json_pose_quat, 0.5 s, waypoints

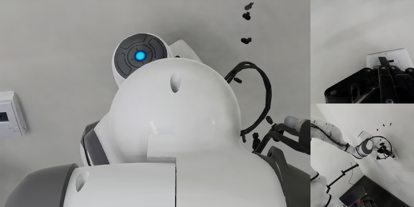R 590 79 163, 43 -2 -90, 5 100 0, 0. Camera 0 3 963, 60 9 -80, 14 -99 0
{"arm": {"position": [0.590, 0.079, 0.163], "rotation": [0.221, 0.022, 0.975, -0.007], "gripper": 0.000}}

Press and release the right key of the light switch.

{"arm": {"position": [0.528, 0.065, 0.232], "rotation": [0.225, 0.023, 0.974, -0.004], "gripper": 0.053}}
